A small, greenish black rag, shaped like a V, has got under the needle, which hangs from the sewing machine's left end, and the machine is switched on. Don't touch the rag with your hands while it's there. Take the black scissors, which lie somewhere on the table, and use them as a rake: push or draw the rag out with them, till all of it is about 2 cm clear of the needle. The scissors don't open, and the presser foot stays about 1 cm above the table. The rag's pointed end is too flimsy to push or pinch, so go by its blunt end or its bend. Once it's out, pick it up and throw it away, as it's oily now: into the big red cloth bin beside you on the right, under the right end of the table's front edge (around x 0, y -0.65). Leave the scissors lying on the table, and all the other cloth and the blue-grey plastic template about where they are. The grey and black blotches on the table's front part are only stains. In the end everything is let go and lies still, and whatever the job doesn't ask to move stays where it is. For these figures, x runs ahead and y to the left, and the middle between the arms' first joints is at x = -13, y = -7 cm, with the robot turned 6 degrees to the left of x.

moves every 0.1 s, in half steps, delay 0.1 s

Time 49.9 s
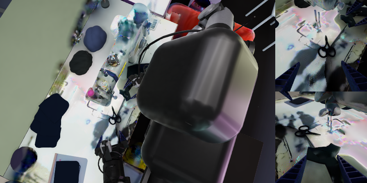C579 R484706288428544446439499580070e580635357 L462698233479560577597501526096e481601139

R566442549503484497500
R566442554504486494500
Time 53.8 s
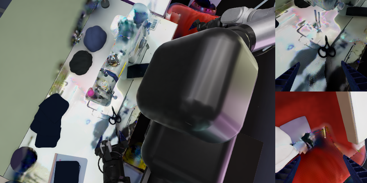C579 R588718385464591520437460566098e619598328 L462698233479560577597501526096e481601139

R506416498
R504416499
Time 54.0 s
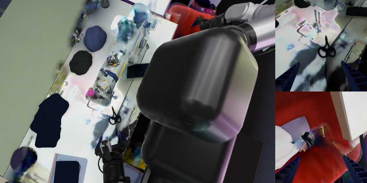C579 R589709384464591520436460566098e619592326 L462698233479560577597501526096e481601139

R502450499
R500486500
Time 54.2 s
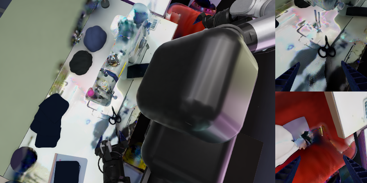C579 R589703384464591520436460566098e619587324 L462698233479560577597501526096e481601139

hold
hold
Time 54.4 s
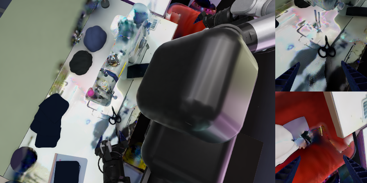C579 R589703384464591520436460566098e619587324 L462698233479560577597501526096e481601139

hold
hold
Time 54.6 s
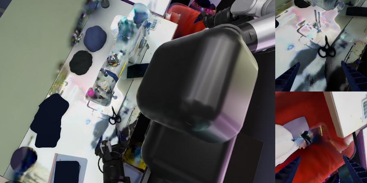C579 R589703384464591520436460566098e619587324 L462698233479560577597501526096e481601139

hold
hold
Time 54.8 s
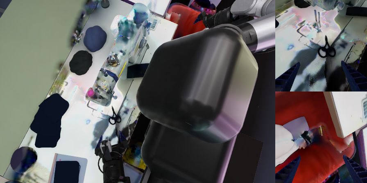C579 R589703384464591520436460566098e619587324 L462698233479560577597501526096e481601139

hold
hold
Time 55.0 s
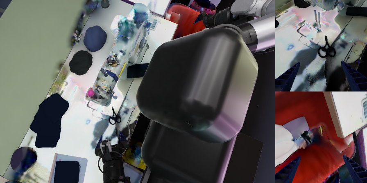C579 R589703384464591520436460566098e619587324 L462698233479560577597501526096e481601139

hold
hold
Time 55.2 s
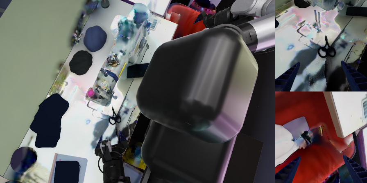C579 R589703384464591520436460566098e619587324 L462698233479560577597501526096e481601139

hold
hold
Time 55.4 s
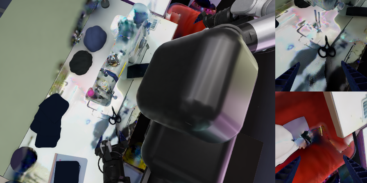C579 R589703384464591520436460566098e619587324 L462698233479560577597501526096e481601139

done
